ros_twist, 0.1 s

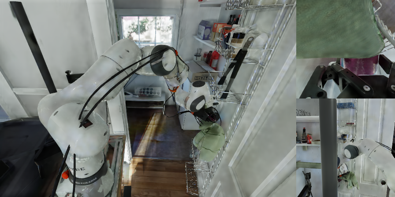R 678 395 -22, 48 11 -87, -45 88 -14, 81. Camera 192 -282 592, 6 84 -53, 100 -6 0

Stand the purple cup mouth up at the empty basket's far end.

twist: {linear: {x: 0.009, y: 0.013, z: 0.005}, angular: {x: -0.13, y: 0.03, z: -0.03}}
gripper: {position: 0.080}
